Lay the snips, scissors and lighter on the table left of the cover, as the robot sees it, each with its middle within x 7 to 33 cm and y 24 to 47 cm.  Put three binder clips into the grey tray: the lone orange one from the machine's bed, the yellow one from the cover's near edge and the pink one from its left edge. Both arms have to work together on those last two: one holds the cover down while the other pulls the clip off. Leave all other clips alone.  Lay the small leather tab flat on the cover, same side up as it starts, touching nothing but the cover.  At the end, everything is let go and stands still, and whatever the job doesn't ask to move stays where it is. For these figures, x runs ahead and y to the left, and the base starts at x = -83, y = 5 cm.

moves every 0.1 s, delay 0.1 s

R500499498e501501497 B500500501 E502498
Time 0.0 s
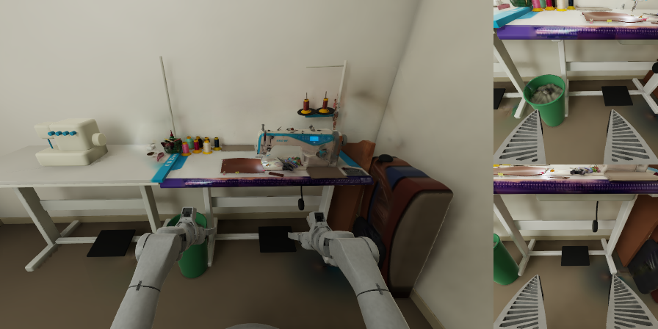C528 R565670407499564577600501500119e550608261 L451663411506566575600497495119e434607265 E500527

R499496492501499500500e502502489
R497492483503498499500e504505477
R494489474504497499500e506506466
R491483467504496499500e507505457
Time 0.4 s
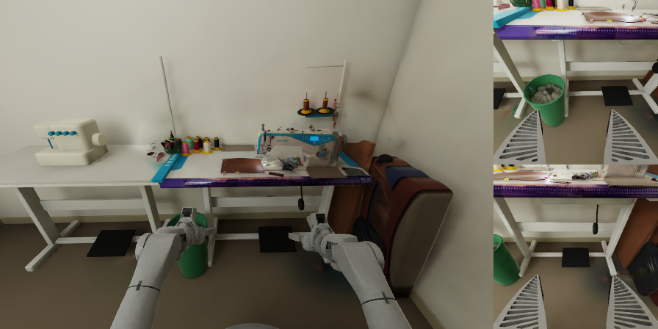C528 R564666402498561579600500502119e551609253 L451663411506566575600497495119e434607265 E500527

R486477460505494499500e509503451
R480473454505493499500e510500444
R477469450505493500500e510496441
R472465448505492501500e510492441
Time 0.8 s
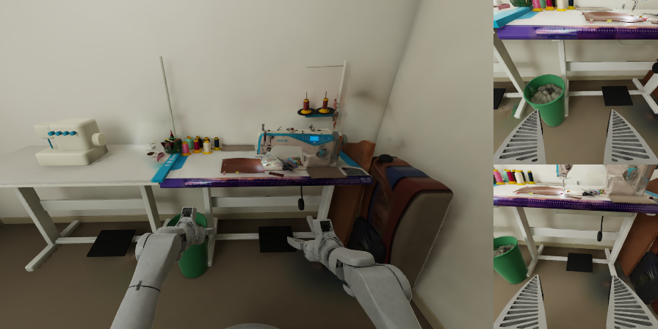C528 R557653387492554584599498510119e554609234 L451663411506566575600497495119e434607265 E500527

R469463448505492501500e510488442
R469462450505492502500e510485446
R472462455504493503500e509484453
R474467462503494503500e507484462
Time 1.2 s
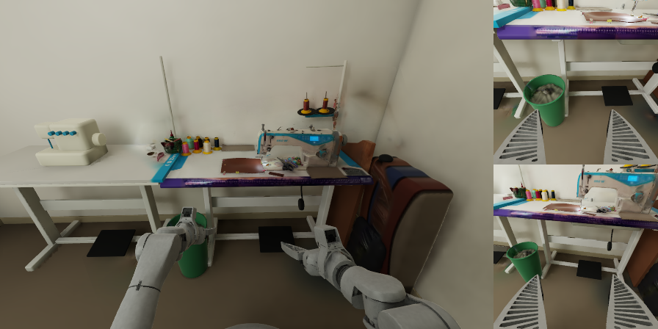C528 R546637369483547586598499520119e557604215 L451663411506566575600497495119e434607265 E500527

R479475471502495502500e505487471
R487485481501497501500e504491482
R494494491e502495491
R498500497
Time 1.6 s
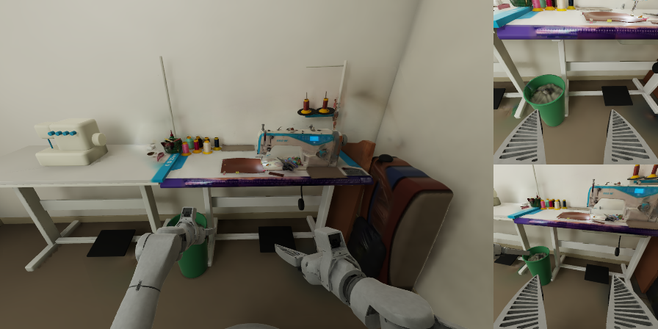C528 R540630362478545586597501524119e559601206 L451663411506566575600497495119e434607265 E500527

hold
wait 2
L495504496500500499500e497500496
L481516484499499496500e489502483
L460528467499499493500e479502466
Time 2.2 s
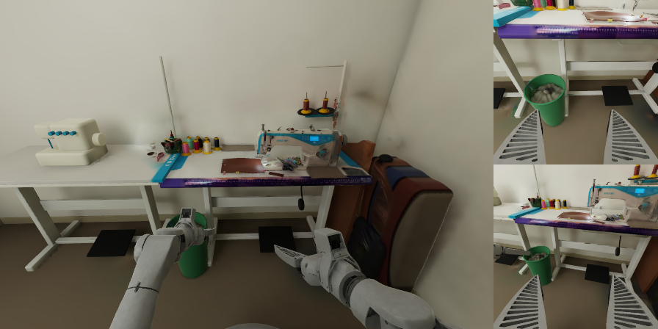C528 R540630362478545586597501524119e559600206 L448665409507566575600494495119e431607260 E500527

L439534450499499492500e469499449
L424530435500499492500e462493436
L412515424503501494500e457483427
L408493417505503497500e455471422
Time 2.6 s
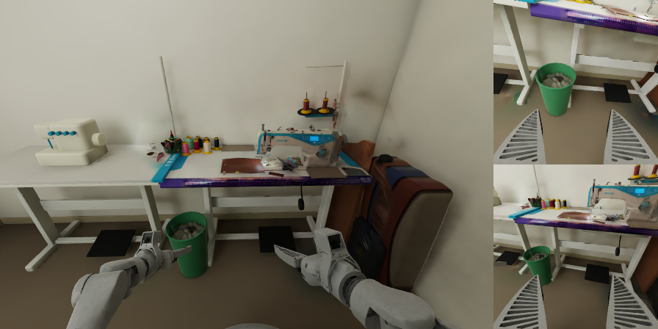C528 R540630362478545586597501524119e559600206 L418673387514563576598482496119e418603239 E500527

L412469416506506501500e455459424
L426446422508511504500e458449431
L445429431508515506500e461442441
L468422441507518507500e466439453
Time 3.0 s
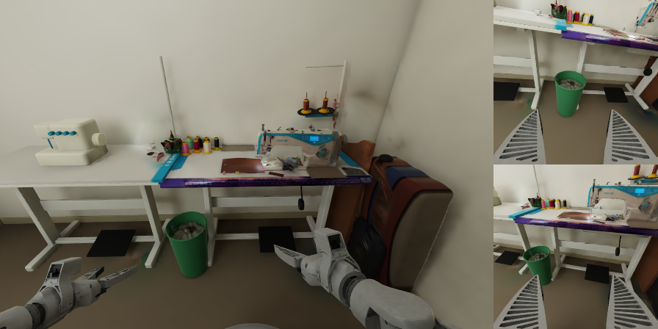C528 R540630362478545586597501524119e559600206 L385651357523554581597486482119e402586213 E500527

L489424452506520508500e472441465
L503435462504519507500e478449476
L509452473503516505500e484460485
L509472484501510503500e490475493
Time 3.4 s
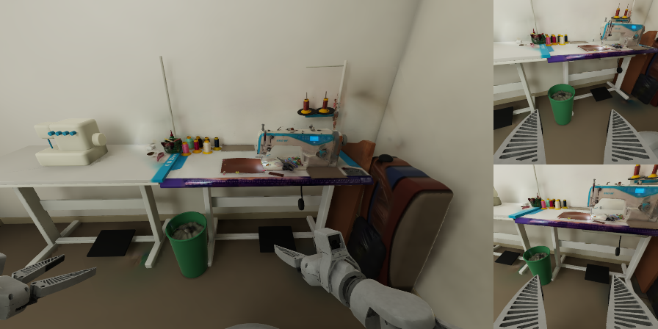C528 R540630362478545586597501524119e559600206 L383624342538550578591497458119e393568201 E500527

L504490493500504501500e496489497
L503498498
hold
hold
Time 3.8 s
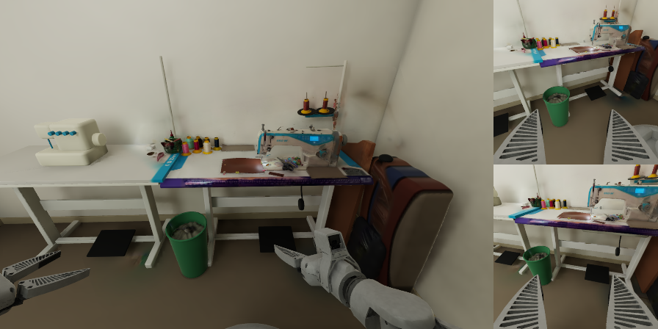C528 R540630362478545586597501524119e559600206 L383621340540550577589498455119e391563201 E500527

hold
B505499500
B510499501
B515498501
B519498501
B521497500
B521496500
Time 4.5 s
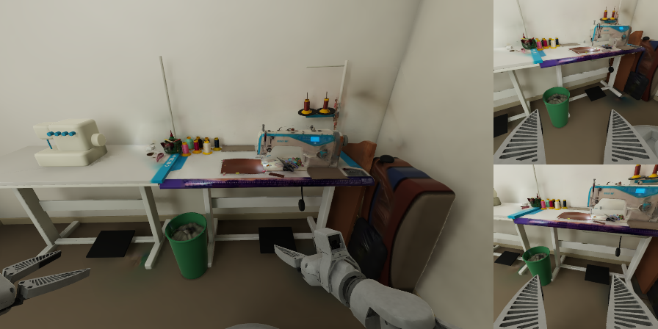C527 R542623363476545586597501526119e564593207 L386614338539550577590498456119e396556199 E500527

B521496501
B521496501
B522496501
B522495500
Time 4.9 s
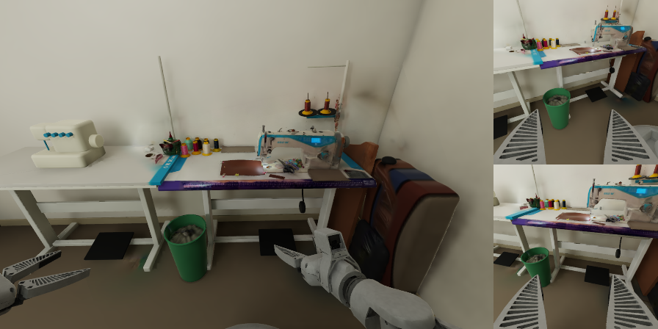C527 R541627363477545586597501526119e562598207 L385619339539550577590498456119e394561200 E500527

B522495500
B522495501
B522495501
B522495501
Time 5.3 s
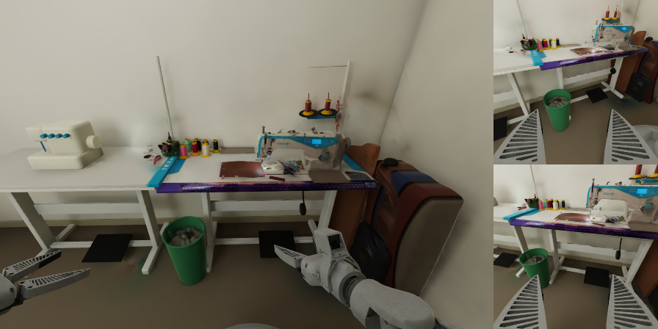C527 R543629362476545586597501526119e565599207 L387620338539550577590498456119e397562198 E500527

B522495501
B522496500
B521496500
B521496501
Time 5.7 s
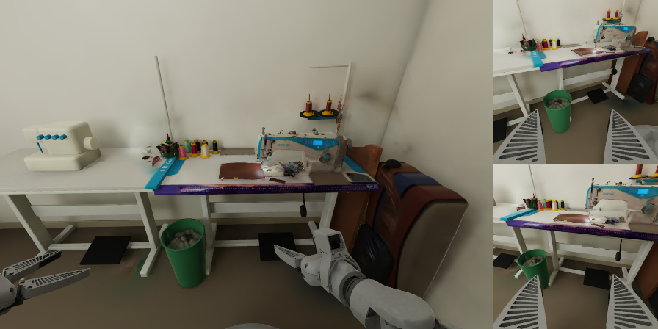C526 R539625364477545586597501525119e559596209 L383617342540550577589498455119e391559202 E500527

B521496501
B521495501
B522495501
B522495500
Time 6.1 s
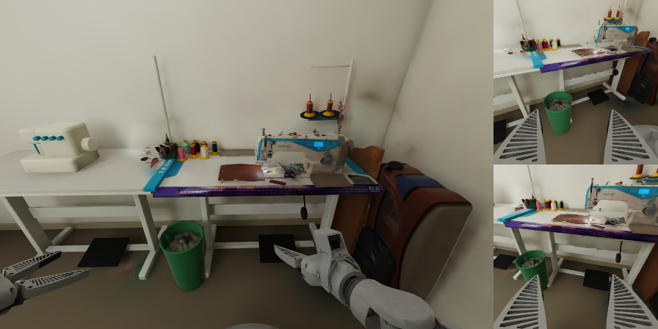C527 R540625360476545586596501526119e563595205 L385616336539550577590498456119e395558196 E500527

B522495500
B522495501
B522495501
B522495501
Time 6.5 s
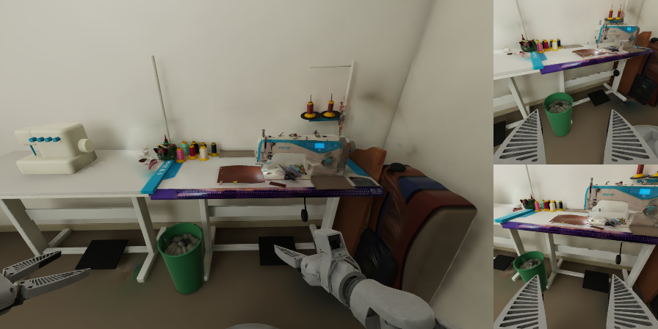C526 R541627367474545585596501528119e566597212 L386618339537550578591498458119e399560200 E500527

B522496501
B522496501
B521496500
B521496500
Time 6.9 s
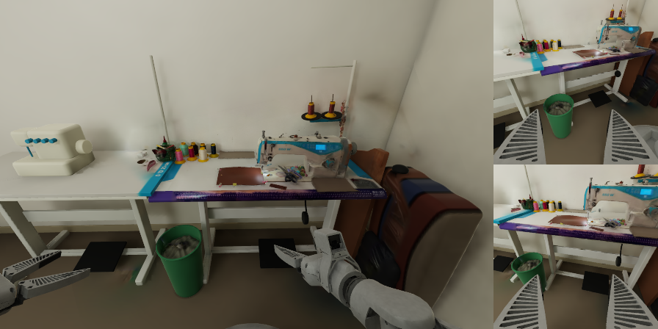C526 R542626365476545586597501526119e563597209 L386618340539550577590498456119e396560201 E500527

B521495501
B522495501
B522495501
B522495501
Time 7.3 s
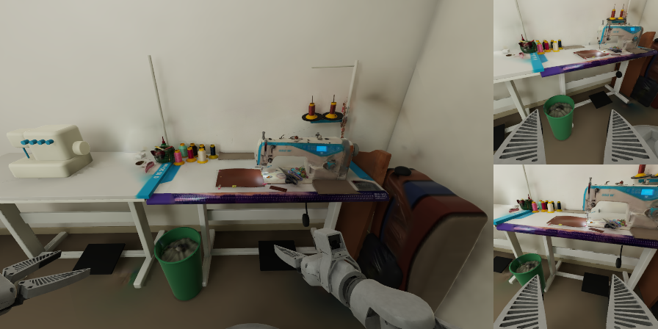C526 R541626367476545586596501527119e563596211 L385617342539550578590498457119e396559202 E500527

B522495500
B522495500
B522495500
B522496501
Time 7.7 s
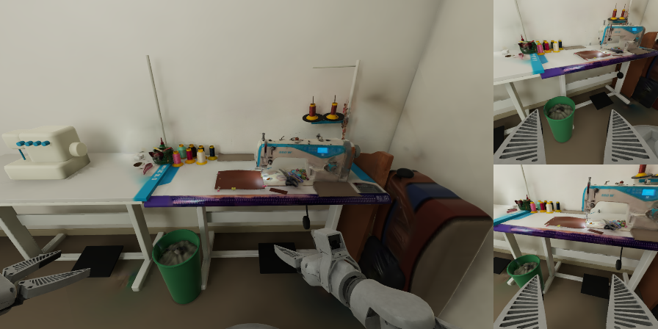C527 R541628364477545586597501526119e563598209 L386619341539550577590498456119e395561201 E500527

B521496501
B521496501
B521496501
B521495501
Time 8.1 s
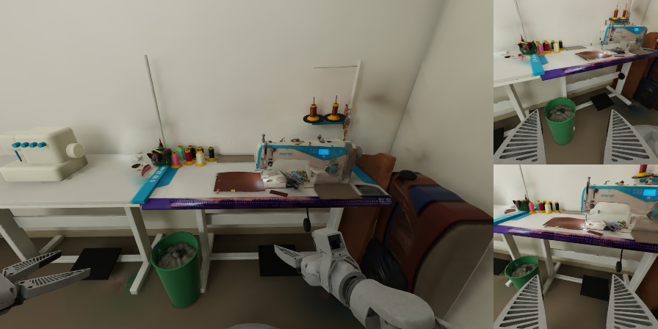C527 R540627362477545586597501525119e561598206 L384619338539550577590498456119e393561199 E500527

B522495500
B522495500
B522495501
B522495501
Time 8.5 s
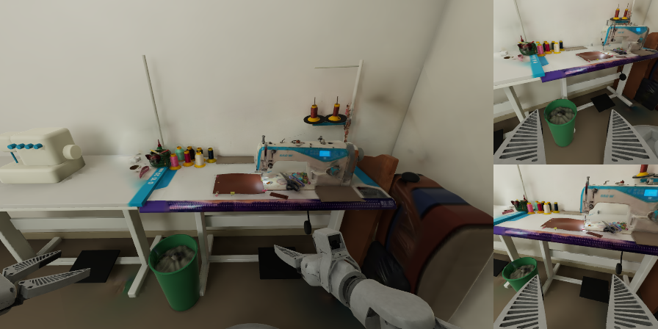C528 R540629362476545586596501526119e562600207 L384621337539550578590498457119e395563197 E500527

B522495501
B522496501
B522496501
B522496500
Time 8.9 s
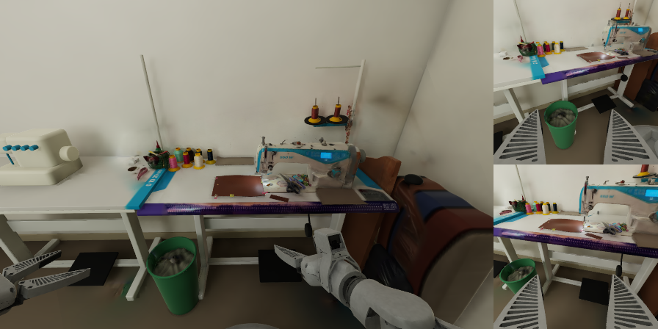C527 R541627364475545586596501528119e566598209 L386619337537550578591498458119e399561198 E500527

B521495500
B521495501
B521495501
B522495501
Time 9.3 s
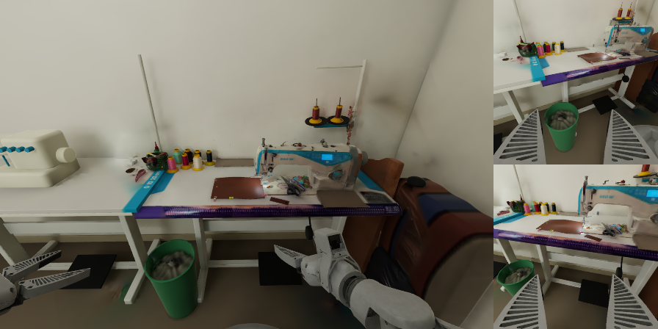C526 R540627360477545586597501526119e562598204 L384619336539550577590498456119e394561196 E500527

B522495500
B522496501
B522496501
B522496501
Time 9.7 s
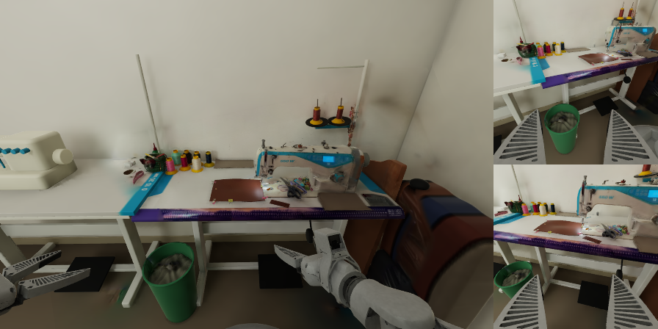C527 R541627364477545586597501526119e562597208 L385618340539550577590498456119e395560200 E500527

B522495500
B522495500
B521495501
B521495501
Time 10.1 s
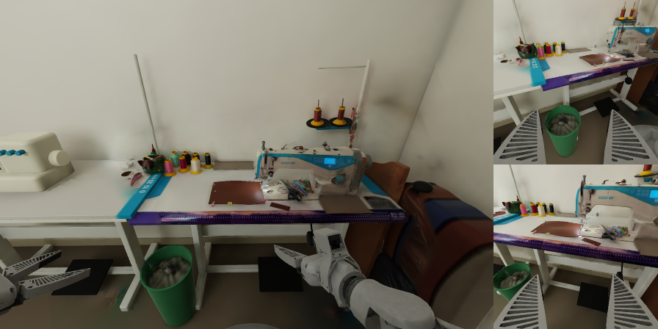C527 R541629361477545586597501525119e561599205 L385620338540550577589498455119e393562198 E500527

B521495501
B521495501
B522496501
B522496500
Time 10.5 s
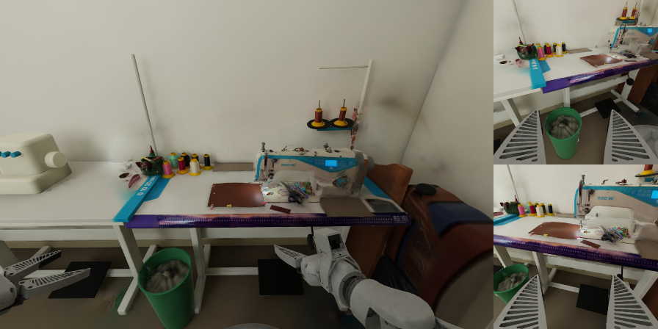C526 R537622363477545586597501525119e558592208 L381613340539550577590498456119e390555200 E500527

B522496500
B522495501
B522495501
B522495501
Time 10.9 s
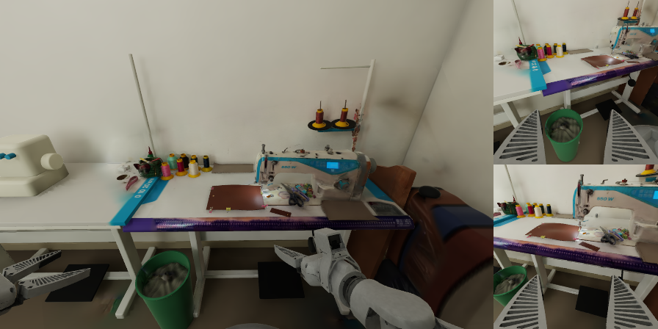C526 R541624364476545586596501527119e563595209 L385615339539550578590498457119e395558200 E500527

B522495501
B522495500
B521496500
B521496501
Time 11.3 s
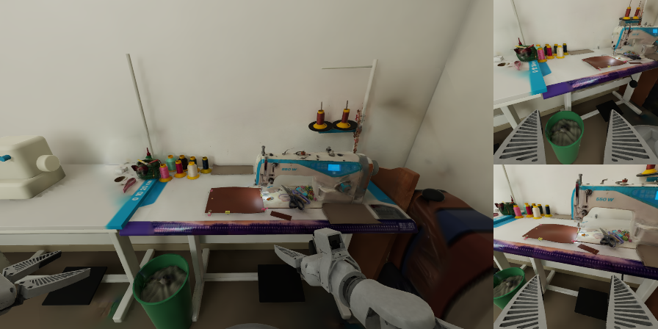C527 R543628364476545586596501527119e565598209 L387619339538550578590498457119e398561199 E500527

B521496501
B521495501
B522495501
B522495500
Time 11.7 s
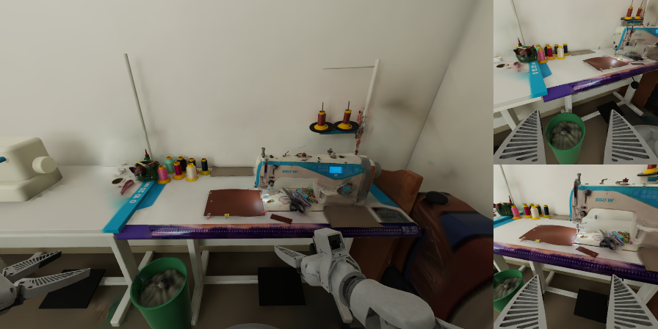C528 R541629364475545585596501528119e567599209 L386620336537550578591498458119e399562197 E500527

B522495500
B522495501
B522495501
B522495501
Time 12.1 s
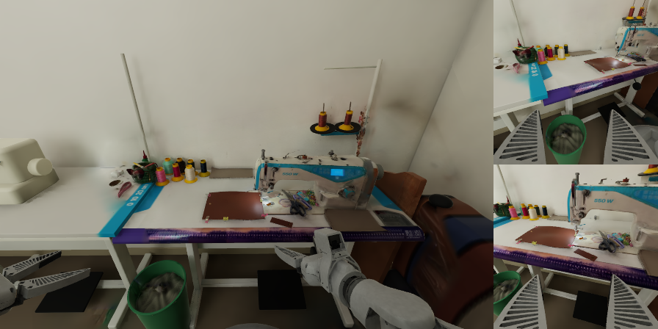C527 R541628364477545586597501525119e562598208 L385619340540550577590498456119e394561201 E500527

B522496501
B522496500
B521496500
B521496501
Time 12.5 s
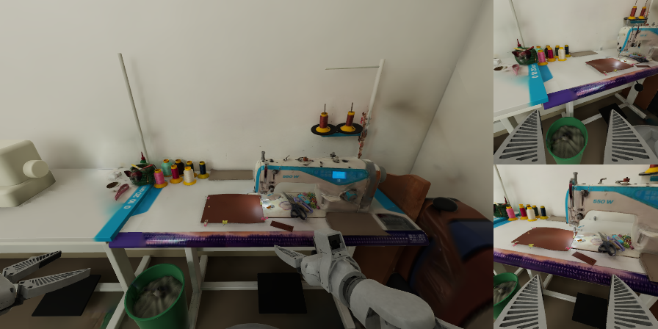C527 R541629361476545586596501527119e564599206 L386620336539550578590498457119e396562197 E500527

B521495501
B521495501
B522495500
B522495500
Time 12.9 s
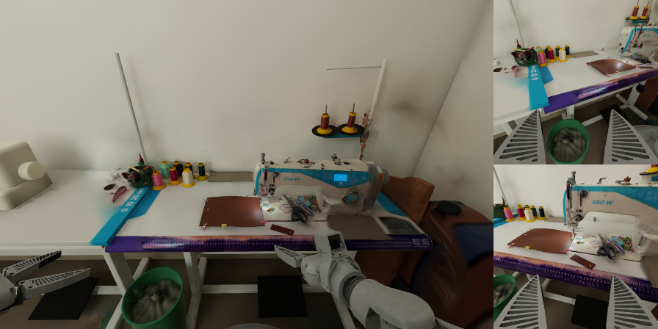C527 R542627365477545586597501526119e563597209 L387618341539550577590498456119e396560202 E500527

B522495501
B522495501
B522495501
B522496501
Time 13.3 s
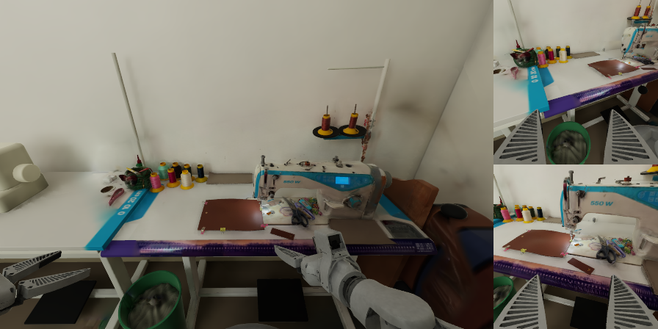C527 R540628363477545586597501526119e561598207 L384619340539550577590498456119e393561200 E500527

B522496501
B522496500
B521495500
B521495501
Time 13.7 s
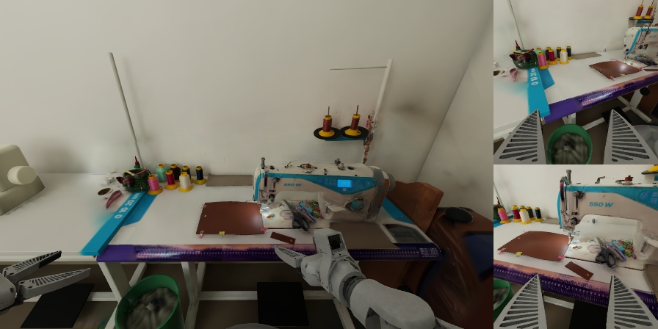C527 R540625363476545586597501526119e562596207 L384617338539550577590498456119e394559199 E500527

B521495501
B521495501
B522495501
B522496501
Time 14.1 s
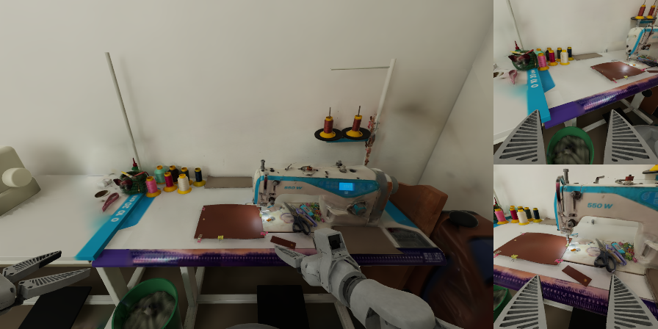C527 R540629365476545586596501527119e564600209 L385621339538550578590498457119e396563199 E500527

B522496500
B522496500
B522495501
B522495500
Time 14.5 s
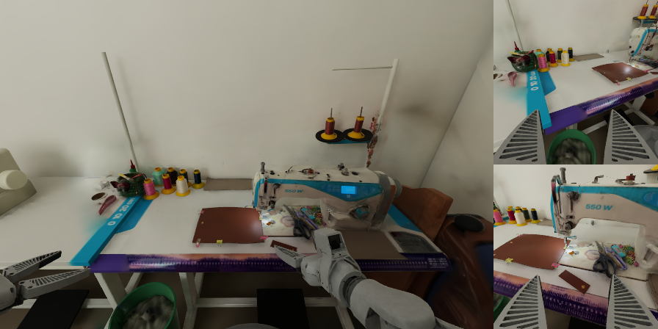C527 R546628361477545586597501526119e567599205 L390619337539550577590498456119e400562197 E500527

B522495501
B521495501
B521495501
B521495501
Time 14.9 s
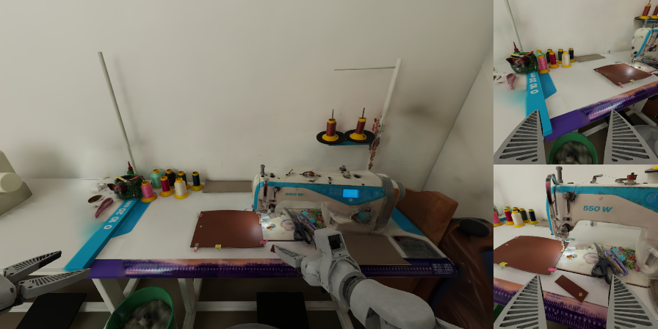C527 R542626363476545586596501526119e564597208 L387618339539550577590498456119e397560199 E500527

B521496501
B522496500
B522496500
B522495501
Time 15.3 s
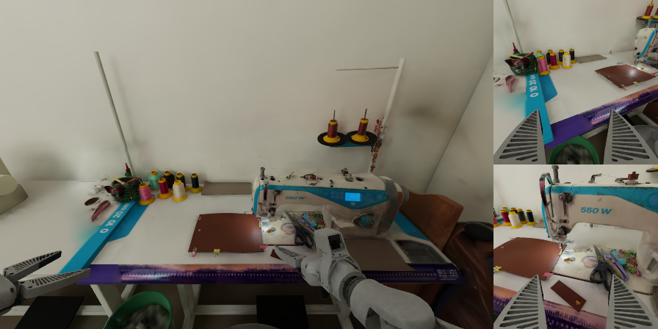C528 R541630363476545586596501526119e564600207 L386621338539550578590498457119e396563198 E500527

B517496501
B512496500
B507497500
hold
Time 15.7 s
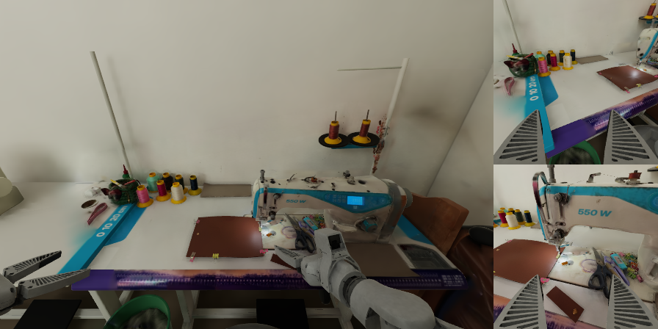C527 R542628364476545586596501527119e564598208 L386619339539550578590498457119e397561199 E500527

hold
hold
hold
R497501505500497500460
R494503510499495500460
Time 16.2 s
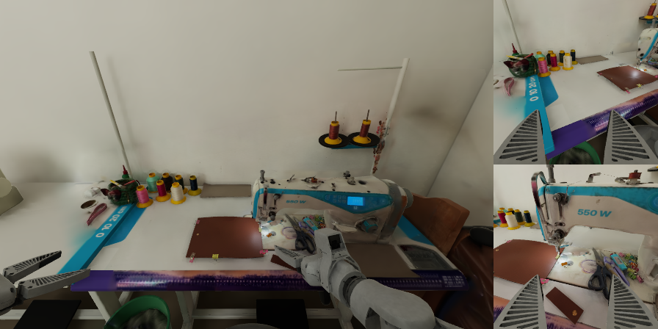C527 R538625364475545585596501528099e562596210 L383616338539550578590498457119e394558199 E500527

R493504513499494500460
R493503514499494500460
R493503513500494499468
R493503513500494499492
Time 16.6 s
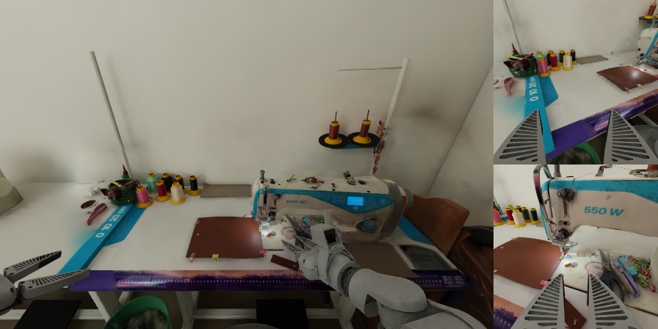C527 R535627369468547583593501536031e565599217 L383616338539550578590498457119e394558199 E500527

R493503513499494500500
R493502514499494500500
R493503514499494499500
R494503514500494499500
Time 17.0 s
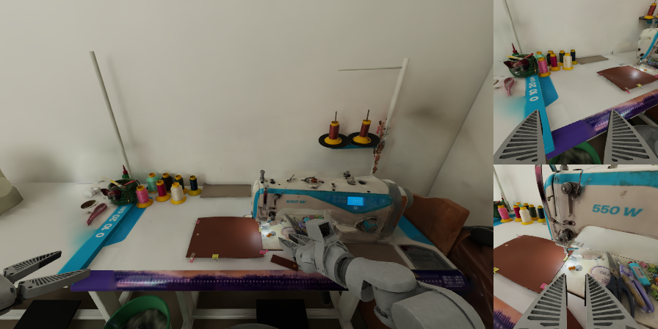C527 R532629374462548579590501543032e569601225 L383616338539550578590498457119e394558199 E500527

R493503514500494500500
R493501513500495500500
R494500513500495500500
R493500511499495500500
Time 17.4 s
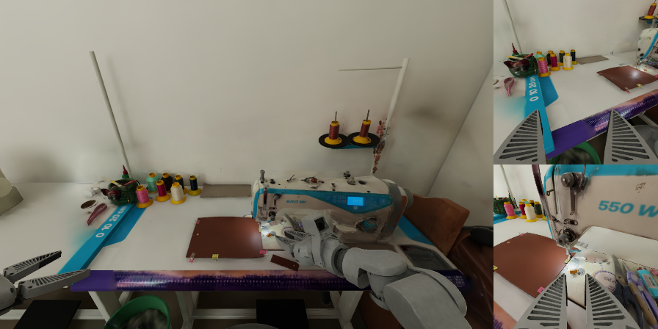C527 R529631378456549575587500550032e573602233 L383616338539550578590498457119e394558199 E500527

R493500510499495500500
R493501509500496500500
R495502507500497500500
R494500506500497500500
